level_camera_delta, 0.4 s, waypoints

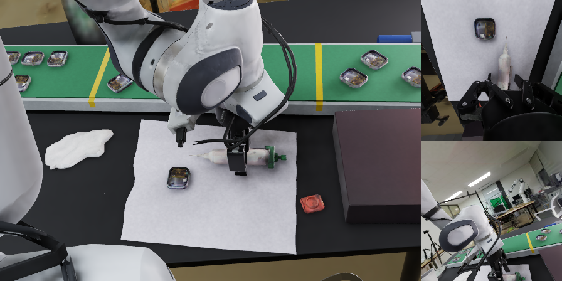R -19 729 572, 0 100 0, 14 0 99, 68. Camera 748, -8 76 64, 99 11 0

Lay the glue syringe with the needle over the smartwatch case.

R499497500500500500501
